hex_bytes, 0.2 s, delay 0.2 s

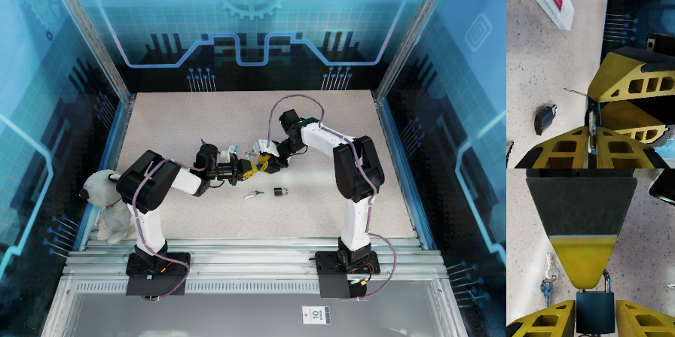R 26 854 510, -71 68 -17, -20 4 98, 24. L -2 853 495, 95 25 20, 23 -97 11, 4. Camera 946, -1 86 51, 100 1 0

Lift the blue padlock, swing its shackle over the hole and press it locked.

8037F6808800800800FFF8057FE8028017E97F6FFF
